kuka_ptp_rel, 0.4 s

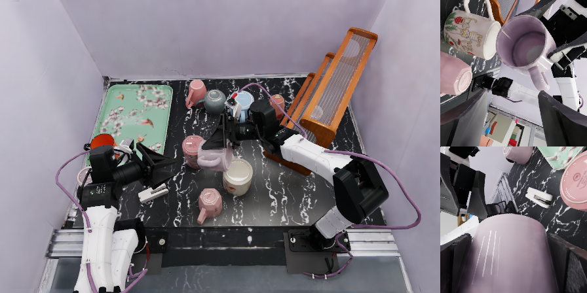R joints 37 90 59 10 -47 47, 255 54 222, 9 96 -26, 46 -27 -85, 88. L joints 8 36 38 -40 54 -63, 175 175 230, 57 -73 -36, 30 -22 93, 58. Camera -179 20 953, 50 1 -86, 0 -100 -1

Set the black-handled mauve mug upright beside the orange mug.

R: PTP_REL {A1 0.74, A2 -0.44, A3 -3.65, A4 9.15, A5 -1.59, A6 6.53}
R: GRIP(75.7)
L: PTP_REL {A1 -5.60, A2 -2.65, A3 -2.68, A4 5.83, A5 -4.18, A6 -6.29}
L: GRIP(58.0)
